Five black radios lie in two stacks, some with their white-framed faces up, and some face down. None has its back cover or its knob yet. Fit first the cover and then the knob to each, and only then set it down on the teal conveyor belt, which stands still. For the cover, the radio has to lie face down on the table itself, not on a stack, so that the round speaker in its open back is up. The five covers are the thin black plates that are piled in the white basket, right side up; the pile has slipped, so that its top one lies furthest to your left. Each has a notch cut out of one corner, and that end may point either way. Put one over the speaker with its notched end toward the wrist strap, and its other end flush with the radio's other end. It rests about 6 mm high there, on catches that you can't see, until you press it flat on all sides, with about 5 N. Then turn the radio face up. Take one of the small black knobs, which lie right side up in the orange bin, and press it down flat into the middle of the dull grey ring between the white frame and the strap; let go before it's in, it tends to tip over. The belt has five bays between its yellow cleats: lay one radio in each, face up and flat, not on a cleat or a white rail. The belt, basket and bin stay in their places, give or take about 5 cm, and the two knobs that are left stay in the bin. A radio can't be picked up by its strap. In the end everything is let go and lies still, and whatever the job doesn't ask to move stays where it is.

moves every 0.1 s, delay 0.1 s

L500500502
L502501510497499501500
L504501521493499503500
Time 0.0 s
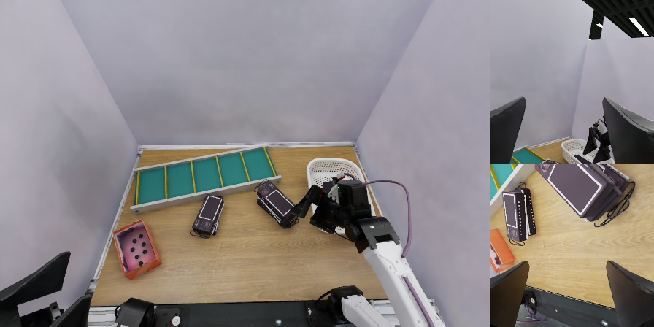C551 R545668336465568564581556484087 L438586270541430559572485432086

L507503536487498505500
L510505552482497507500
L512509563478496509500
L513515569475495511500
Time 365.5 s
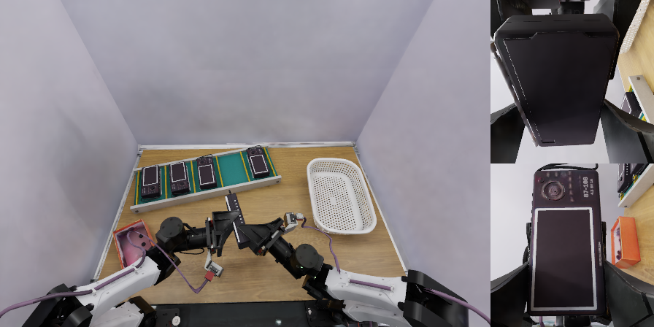C551 R499661321432494573502599510076 L495662326597504522493599512081

R500497500 L500502501
R500497500 L501503501
R500496500 L501502501
R500496500 L501502501
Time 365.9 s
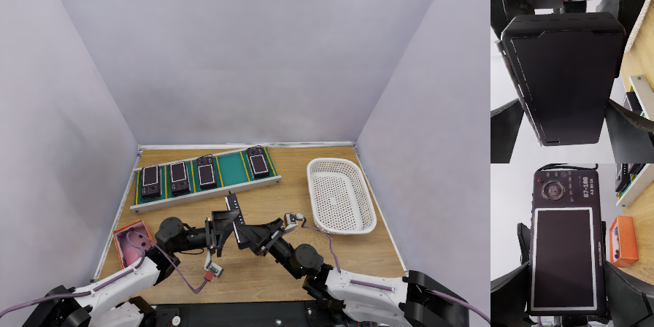C551 R499661321432495573503599510076 L495662326597504522493599512086

R500496501 L483501496
R500495501 L465501491
R500495501 L442504488491494499500
R501498501 L429510485482490498500
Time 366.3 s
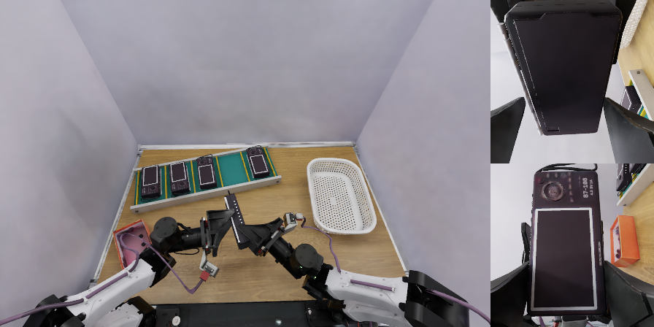C551 R499660321432494573502599510076 L489660326597504526493599513087

R500510497503501489490 L438522490466484497500
R499516493507501480490 L451543498447480497500
R497527486511500465490 L462560507433476495500
R496534483515500454490 L462567514426472493500
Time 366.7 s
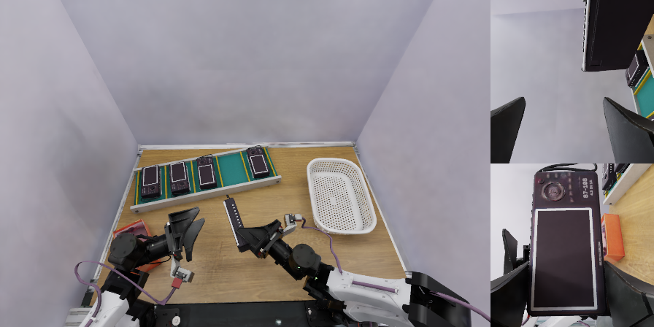C551 R498666320431503573515598511076 L468653323590500543499600503087

R497538483519498447490 L455558516428465492500
R501544486521498442490 L452552513431462490500
R508549489524497440490 L451553508433460488460
R511550490526496439490 L450554504435458487460
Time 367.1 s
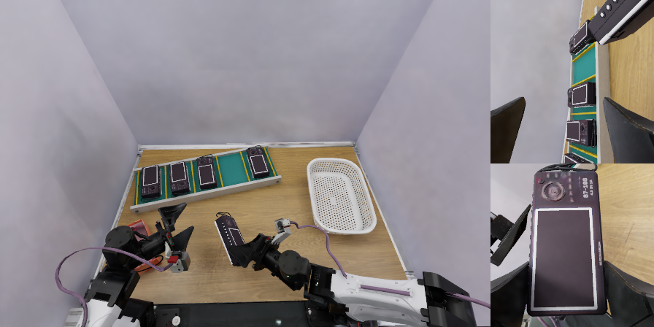C551 R493675311433523570556578528076 L455662328575521563514587453081

R514551491528494440490 L450554500437455485460
R516548493529493442490 L449552496440454485480
R516548498527494451490 L449548491444451484485
R515548502524496460490 L449544488447450484495
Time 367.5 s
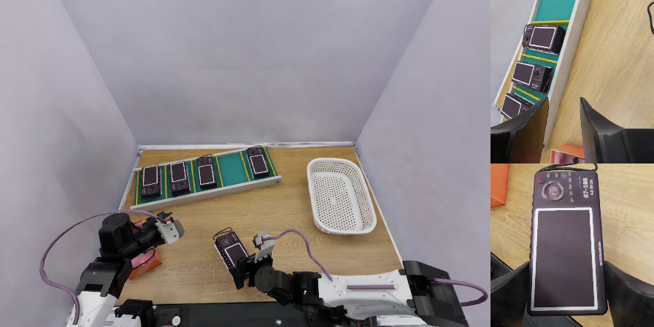C551 R493692303442542570582529550076 L440672330551548572548553430031

R513542507518499475490 L450542485450448484500
R509534510513502487490 L451540483453447485500
R507524511509503496490 L452538480456445486500
R505519510507504500490 L453536478458443487500
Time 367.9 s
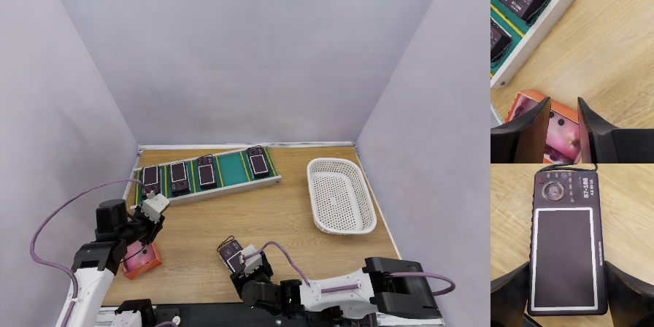C551 R494707301450549572582498558076 L425680329525572565583518448029

R504510509506504501490 L453533476461442489500
R505504509506504501490 L454530475463441491500
R506500508505504501490 L459528475467445492500
R509501508505504499490 L464525474469449493500
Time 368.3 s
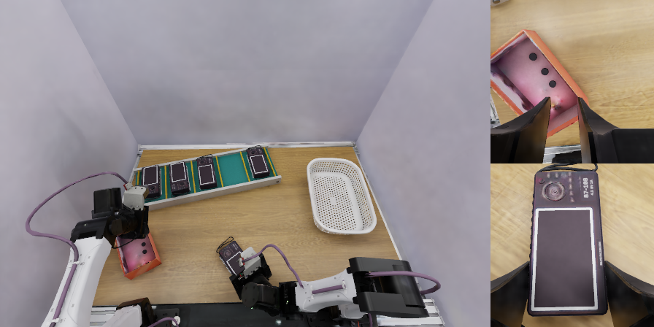C551 R493710302449547572581499558076 L411687326503589545600499495029

R511503508505504498490 L474520476475459494500
R511504508505504497490 L482515479479467496500
R510504507504504497490 L492511481485479497500
R506502505503503498490 L498509484489486497500
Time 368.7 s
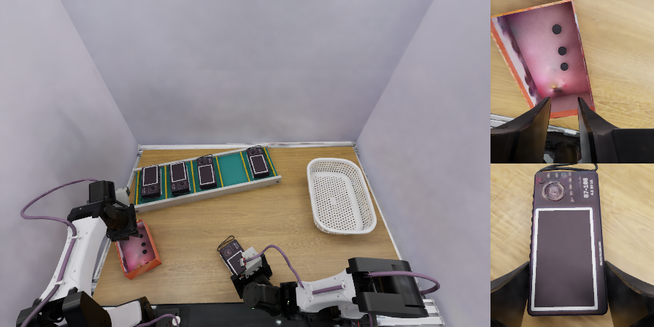C551 R494710303450545574582497557076 L403691323494596526595498531029

R503500503 L501519485491491497500
R502499502 L501530487492493497500
R501500500 L502544487492494498500
L502555487492495498500
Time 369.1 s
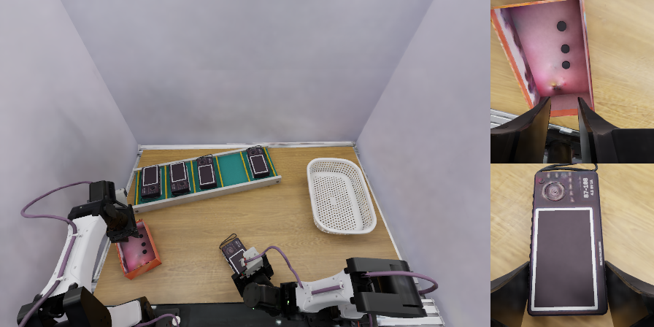C551 R495710304452544576583495555076 L402694322493597524593498537029

L501557489493496498500
L500555494496496498500
L500546496497496499500
L500539496498496499500
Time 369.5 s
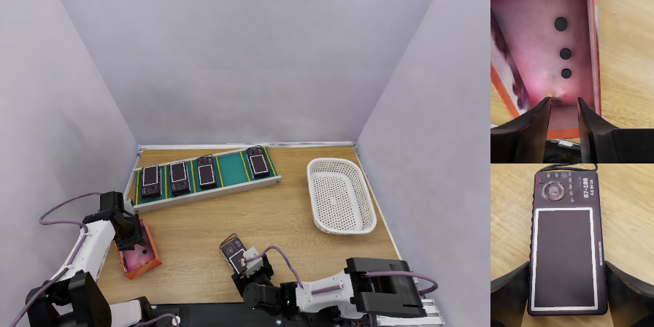C551 R495710304452543576584495555076 L403708320494598520593498538029

L500526496497496499500
L501518494497496499500
L502514491496496498500
L503513488495496498500
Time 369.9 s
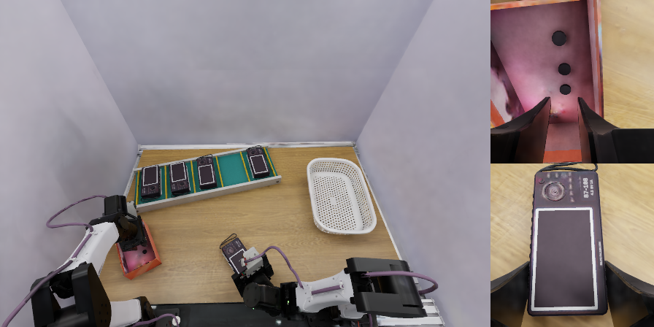C551 R495710304452543576584495555076 L402713322493597523593498538029

L503514486494496498500
L504514484493496498500
L503512485493497498500
L502508490495498498500
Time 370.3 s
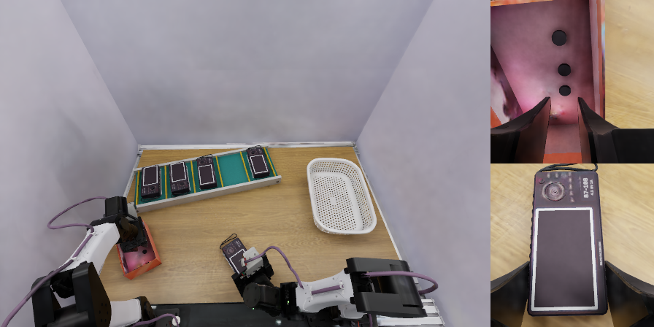C551 R496710304453544576584495555076 L402715321493597521592498539029

L501504494497499499500
L501502495
L501501495
L501500496
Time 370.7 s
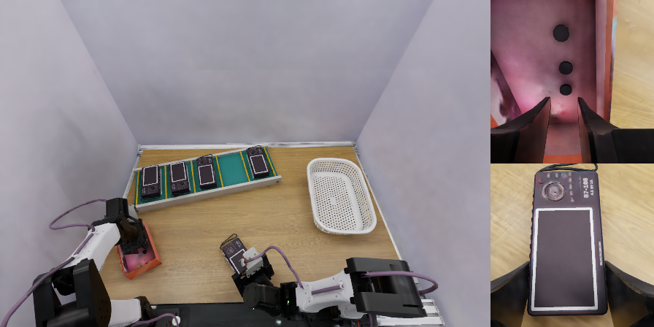C551 R496711304453544576583494555076 L402716319493598519591498541029

L501500497
hold
hold
hold
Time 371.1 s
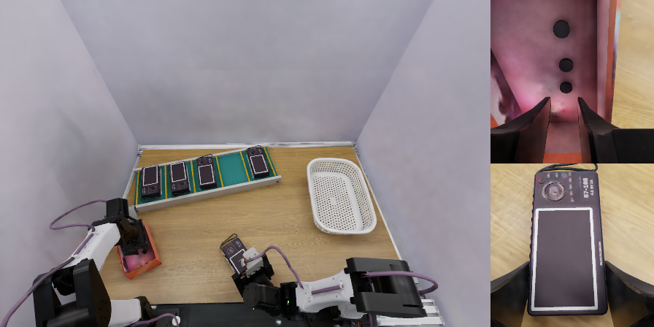C551 R496711304453544576583494555076 L403716319494598518591498541029

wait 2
R499501500501500501490 L500505502
R500502500502500502490 L500510503
L500512504
L499512506
R500502502 L498507509
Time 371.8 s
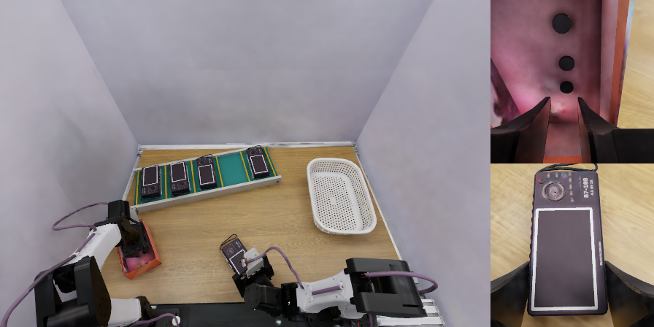C551 R496711303452543576583496555076 L403719317495599515591499541029

R500501502 L498503510504500501500
R501502502 L498501510503500501500
R502502502 L499501509503500501500
R502501501 L499501508
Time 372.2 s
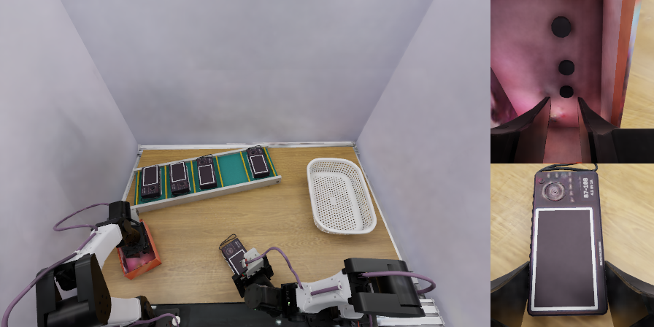C551 R495711304451542576583496555076 L403720317494599515591499541029

L499500508503500501500
L499502507
L499504505
L500504503
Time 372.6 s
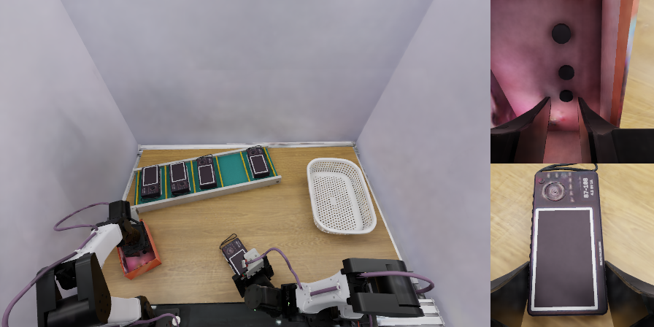C551 R495711304452542577584495555076 L403720319494598517591499541029

L500503501
hold
hold
L500501500500500500472
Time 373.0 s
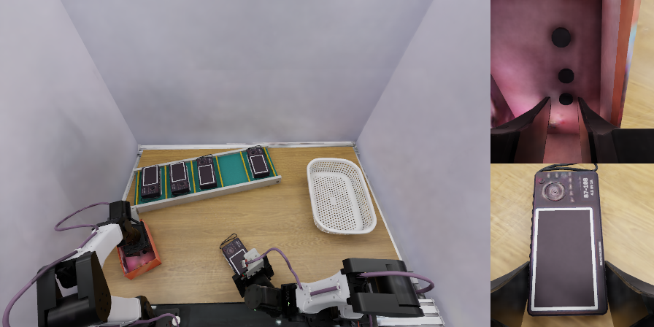C551 R496711304452542577584495555076 L402721319494598517591499541029

L500501500500500500472
L500501500500500500483
L500501499500500500488
L500501499500500500488
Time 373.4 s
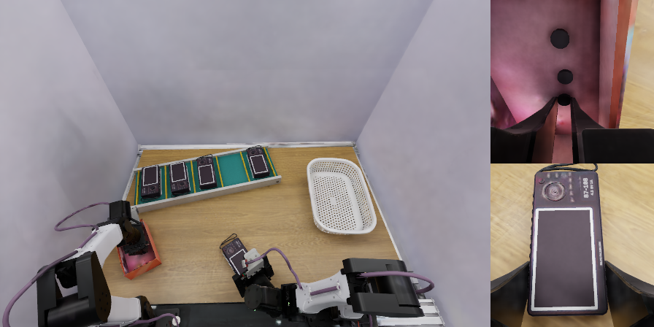C551 R496711304452542577584495555076 L403721319494598518591498541013

L500501499500500500488
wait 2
L500484499
L500466499
L501439499
L501414502
L522416504500499500490
L545431496496498498490
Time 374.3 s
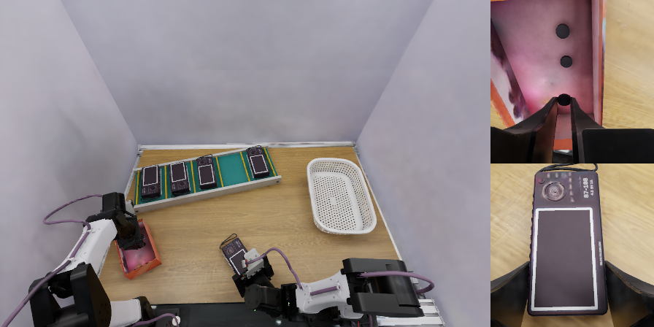C551 R496711304452542577584495555076 L402706322492598521591498542013

L573463487491496496490
L584482484489493496490
L584490486492489497490
L582491492494486499490
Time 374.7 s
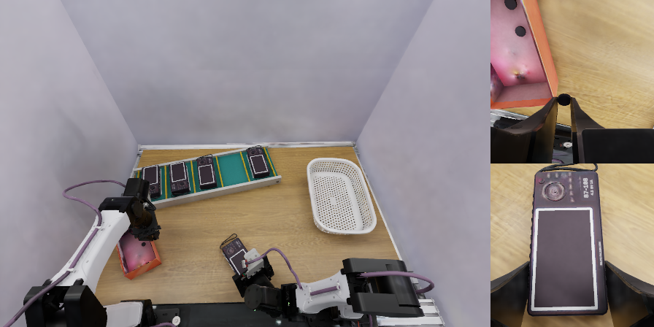C551 R496711304452542577584495555076 L424695322495598517593498537013

L580491495497484500490
L580490496499484501490
L579490493501484502490
L579490491503484502490
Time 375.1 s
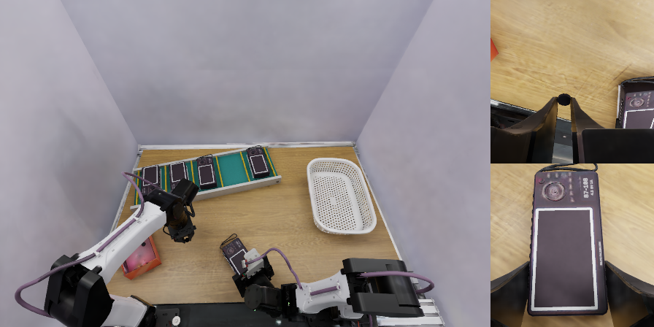C551 R496711304452542577584495555076 L452696321494599512591500541013

L576491489504485502490
L574492489504485502490
L555505491504487502490
L537518494503488502490
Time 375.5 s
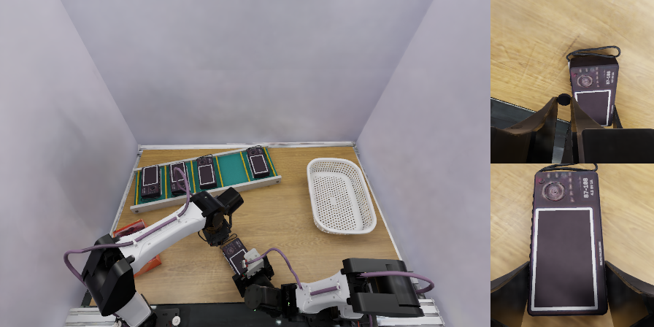C551 R496711304452542577584495555076 L479697318493599515588499547013

L514523497502490503490
L503522502502493502490
L499513502502495501490
L498504502502497501490
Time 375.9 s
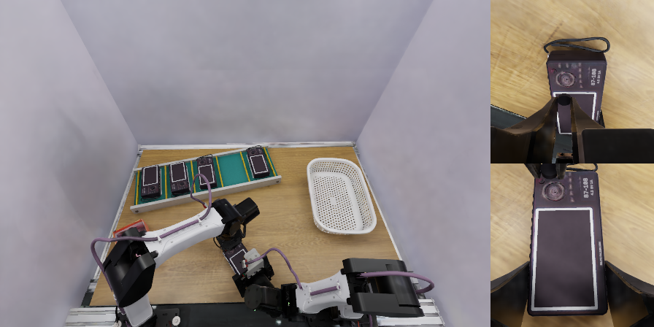C551 R496711304452542577584495555076 L485705316490598515585501553013

L499498503
L498496502
L497496501
L496496500
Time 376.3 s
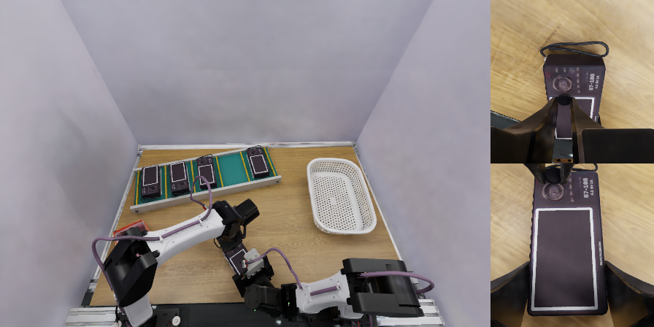C551 R496711304452542577584495555076 L486706317491598516584499555014

L496496499
L497496499
L498497499
L499497499
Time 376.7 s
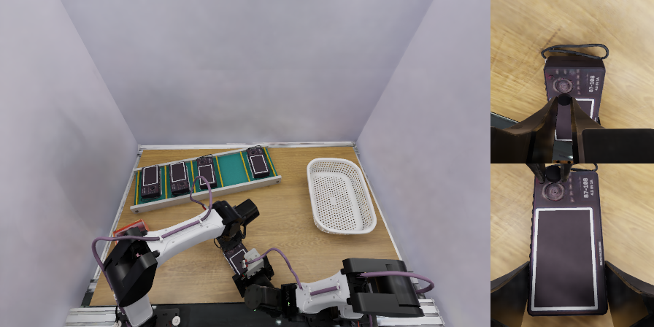C551 R496711304452542577584495555076 L485706317490598517583499555014

L500497500
L501497500
L502497501
L502498501
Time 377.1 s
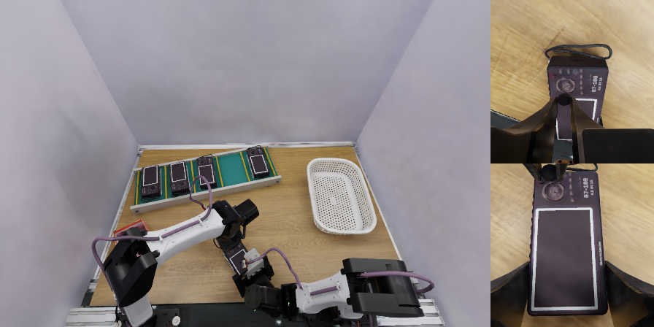C551 R496711304452542577584495555076 L485706317489598516583501555014

L501499501
L501499500
hold
L501505500
L501510500
L502514500
L501518499
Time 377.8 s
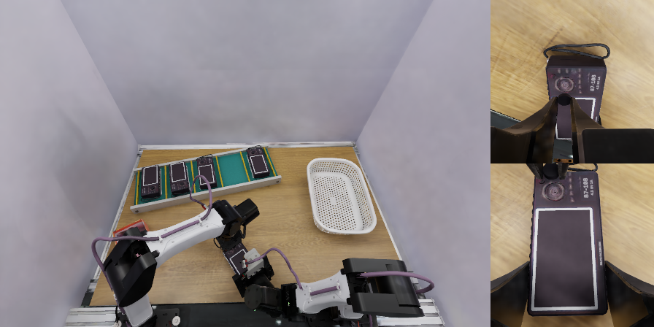C551 R496711304452542577584495555076 L485705317489598517583500555014

L500518498
L499516498
L499512498
L499510498
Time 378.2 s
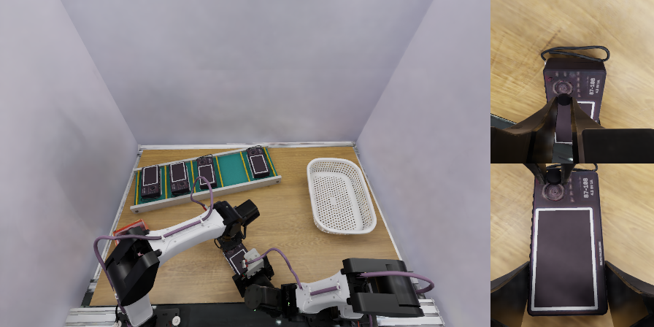C551 R496711304452542577584495555076 L486707317489598517583500555014

L499513498
L498516498
L498517498
L499516498
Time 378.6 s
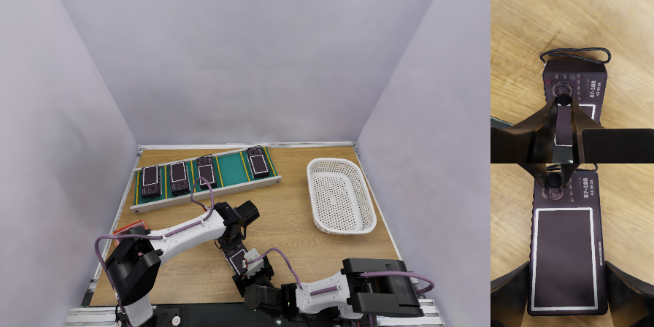C551 R496711304452542577584495555076 L485709317489598517583500555014

L498516497498500501490
L496518495497500502490
L492522493496500504490
L489524490495500506490
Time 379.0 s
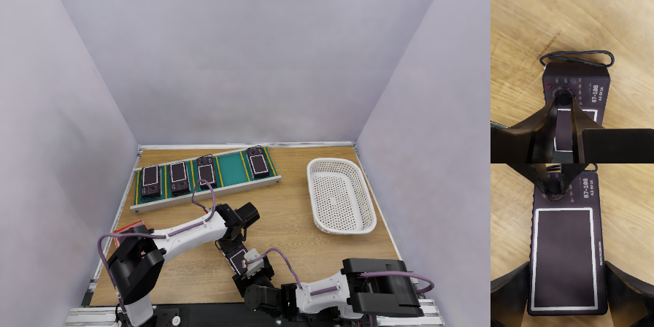C551 R496711304452542577584494555076 L486711317489598516584500555014

L485528487493500508490
L482530485492499509490
L482530485492499509490
L482529485492500509490
L487521489494500506490
L491513494496500504490
L495506497498500502490
L499499500500500500490
L499500500
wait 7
L498500499
L498500499
L498500499
hold
hold
L499501499500500500528
L499501499500500500528
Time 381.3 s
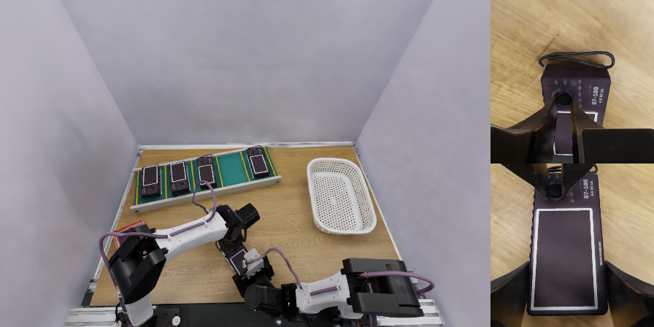C551 R496711304452542577584494555076 L486712317489598516584500555014

L499501499500500500525
L503501501
L504501502
L503501502
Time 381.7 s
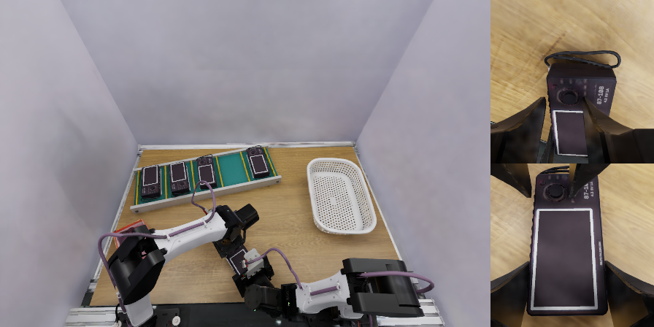C551 R496711304452542577584495555076 L484712316487598516584502555040

L503501502
L503488502
L503474502
L497452503500503498500
L491431503499507498500
R503503500 L462426503497523497540
R503504500 L433431502495538498540
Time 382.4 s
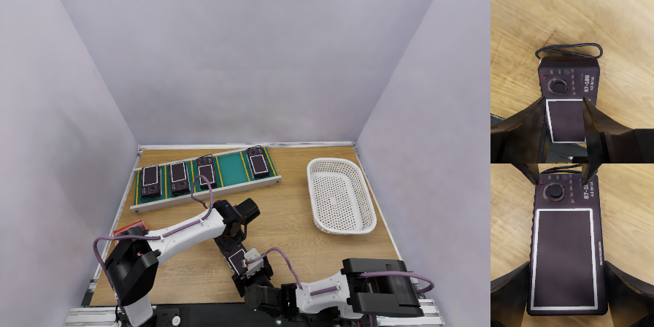C551 R495710304451541577584497555076 L486703319491598519585498552046

R503487500 L410444498496552500535
R503470500 L405454493498561503508
R502443500 L416464488501564505505
R499423500 L427468489505564505500
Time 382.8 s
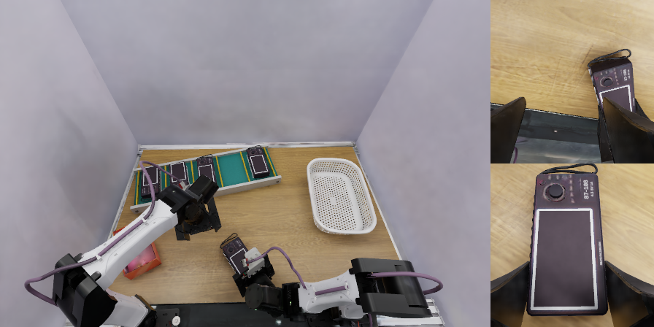C551 R496706304451541577584496555076 L460685322501598522598494521086

R499423513499501497490 L444475490505556505500
R503434524499503492490 L459480491505546504500
R501468547498505487490 L481489492502534503500
R497492566498507486490 L495496491499523501500
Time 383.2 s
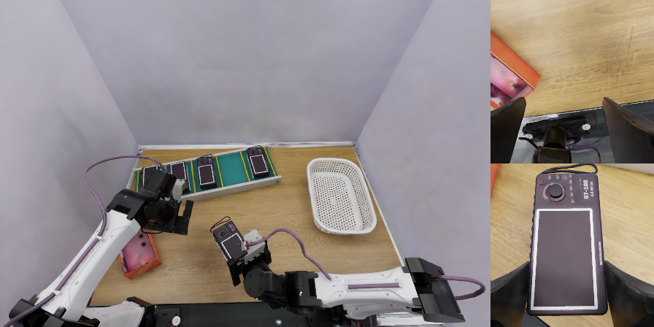C551 R491676308449535579585504553076 L440677322507596528598499478086

R491510576497506487490 L501499491497515500500
R484515577496504490490 L502498492497509499500
R477506577497502496490 L502497493497506499500
R472494579499502502490 L502497493497504498500
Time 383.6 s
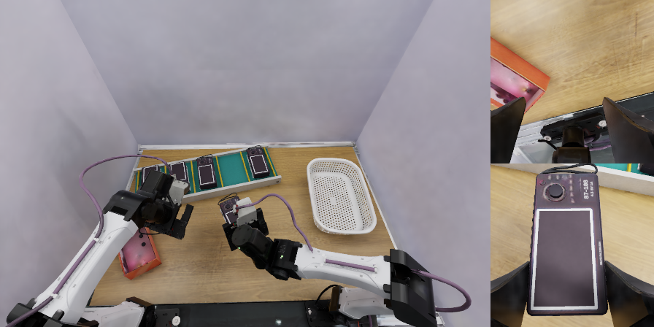C551 R492679333467544584591493540076 L439677322509596527594501465086

R472488582501502505490 L501497494498503498500
R475488584502503505490 L501496497
R480491586501503504490 L501496499
R484493586501504503490 L501496501
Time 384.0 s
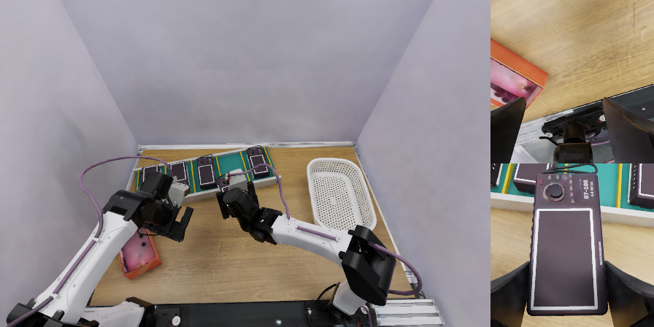C551 R486678359473544586594493533076 L439677320511597523592499462086

R488494586501504503490 L501496502
R492496585500504502490 L501496503
R496504579499503501490 L501496503
R498511573498503500490 L500496503
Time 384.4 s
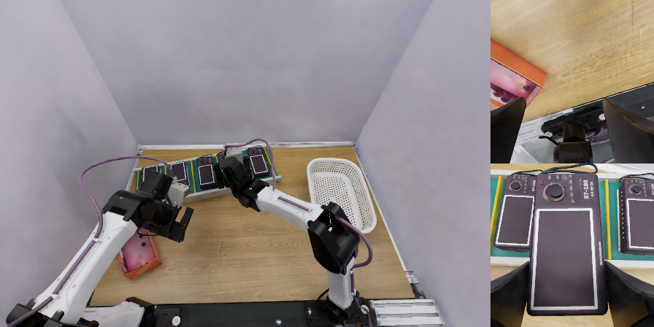C551 R483676387480541589597495524076 L439677319511597523592498461086

R499529550 L500498502
R498543531497499499490
R497545512497497500490
R495537507499497501490
